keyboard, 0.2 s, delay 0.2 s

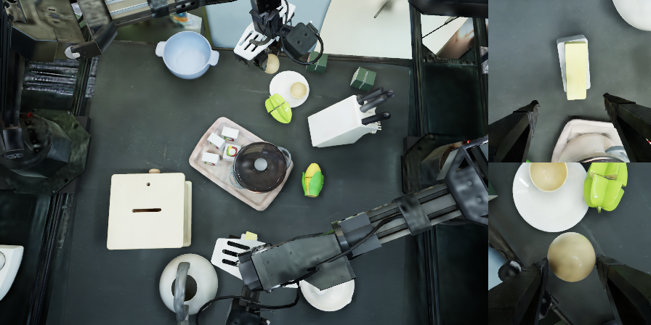R 59 643 383, 22 96 -17, -63 1 -77, 37. L 22 651 -36, -6 100 -1, -96 -6 26, 56. Camera 754, 0 97 22, 100 0 0

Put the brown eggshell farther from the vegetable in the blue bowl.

R> a54 f1 w13 q5 l1 x11 L> d4 f10 s2
